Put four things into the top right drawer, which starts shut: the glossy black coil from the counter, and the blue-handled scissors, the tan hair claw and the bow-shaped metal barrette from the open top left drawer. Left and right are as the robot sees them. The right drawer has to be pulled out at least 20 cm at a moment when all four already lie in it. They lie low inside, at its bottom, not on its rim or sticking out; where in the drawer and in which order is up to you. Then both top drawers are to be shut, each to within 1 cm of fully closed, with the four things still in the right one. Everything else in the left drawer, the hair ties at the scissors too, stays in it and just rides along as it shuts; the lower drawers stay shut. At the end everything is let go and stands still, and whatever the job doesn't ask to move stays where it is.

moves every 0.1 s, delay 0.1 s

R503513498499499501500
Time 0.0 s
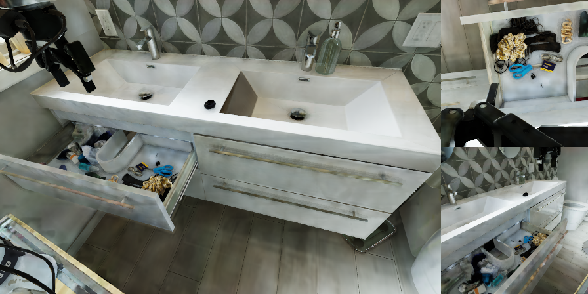C545 R414563361501600496410503542088e361480256

R506525495498499501500
R511547492496497502489
R516563489494496503489
R521575486493495504484
R524580485492495504493
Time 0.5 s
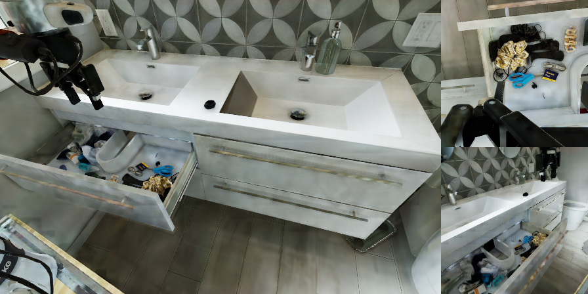C545 R415576359499600493409502541076e363479260

R526582484492495504486
R526583485491494504493
R526583485491494504487
R526583485491494504493
R523579486492495504491
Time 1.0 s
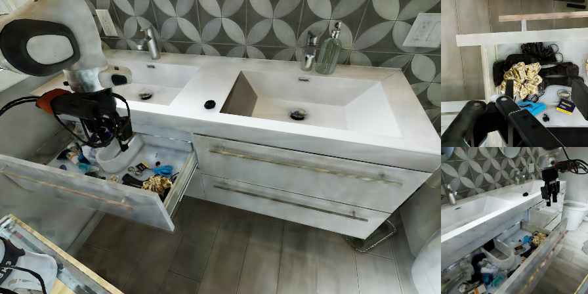C545 R422606353494598483406501535057e374475279

R520576487494496503500
R516568490495497502500
R512561491497497501500
R508544489498498500500
R505529485
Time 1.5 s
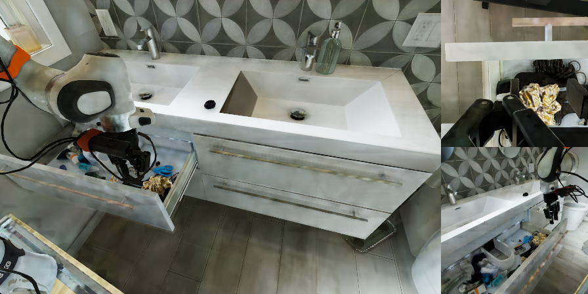C545 R425633348491597476405499533051e387478300

R503514482
R502505479
R500499476
R498497474
R495496470
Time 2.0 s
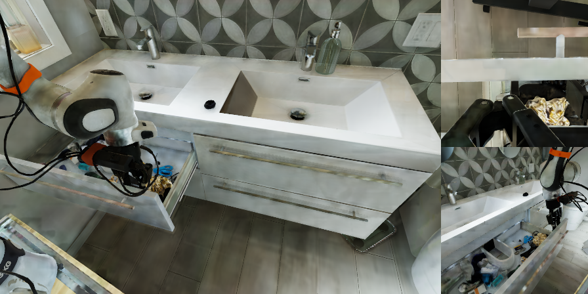C545 R425639344492597476405500532051e390480305

R494496466
R495496469
R497496475
R499496481
R500496486
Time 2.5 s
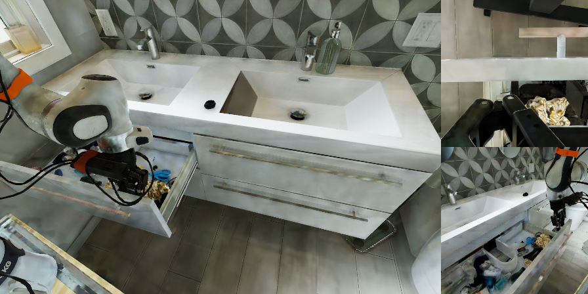C545 R423639338492597476405500532051e389479302

R501496489
R502496490
R501496491
R500497492
R499498494
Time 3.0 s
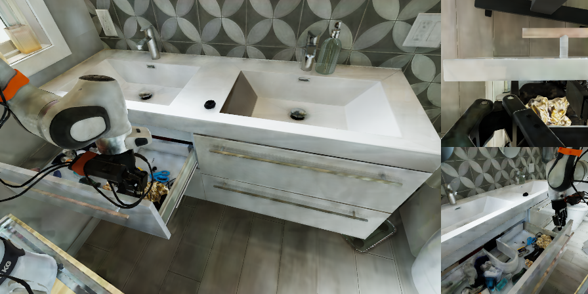C545 R423639336492597476405500531051e388478300

R499499496
hold
hold
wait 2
R502490507
R504480513
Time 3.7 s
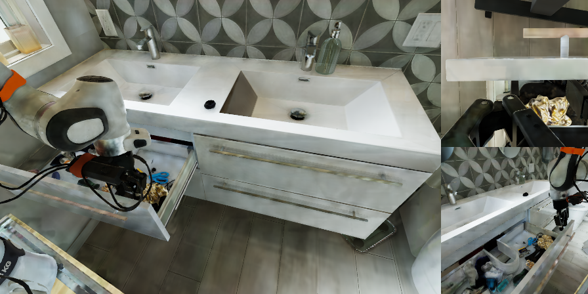C545 R423638335492597476405500532051e388478298

R514463519502505500500
R524450525506509498500
R539457528512519496500
R549469528516527495500
R555485525518532496494
